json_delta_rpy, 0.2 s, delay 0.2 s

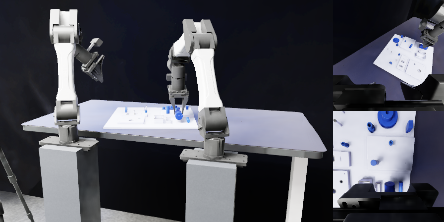R 361 -56 52, 23 7 -97, 30 -95 1, 28. L 388 334 171, 52 -55 -65, -71 -70 2, 74. Camera -881 -338 343, 94 25 -22, 26 -97 0

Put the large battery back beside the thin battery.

{"right": {"position": {"x": -0.4, "y": -0.3, "z": -0.3}, "grip": 0.00}}
